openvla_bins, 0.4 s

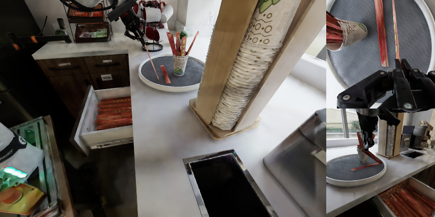R -106 -354 703, 47 67 57, -88 36 30, 4. Camera 416, 1 -73 -68

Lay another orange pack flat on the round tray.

130 137 166 121 126 122 1
